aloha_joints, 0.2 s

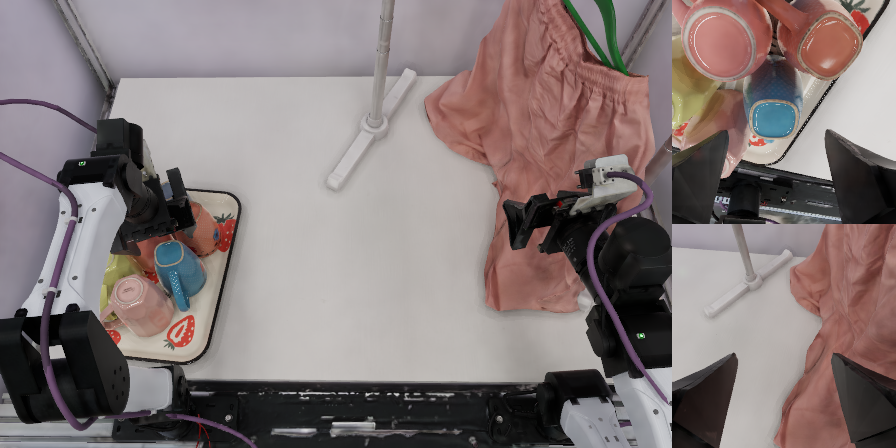R joints 4 30 36 -15 -10 4, 257 -250 268, 95 26 -15, 25 -97 -9, 83. L joints 6 78 66 -60 -3 -14, 262 332 148, 31 8 -95, 34 -94 3, 83. Camera -170 17 948, 50 3 -87, 1 -100 -3
[0.100, 1.353, 1.159, -1.042, -0.056, -0.245, 1.00, 0.067, 0.525, 0.632, -0.260, -0.178, 0.068, 1.00]

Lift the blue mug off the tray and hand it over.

[0.116, 1.464, 1.272, -1.179, -0.029, -0.200, 1.00, 0.067, 0.525, 0.632, -0.260, -0.178, 0.068, 1.00]
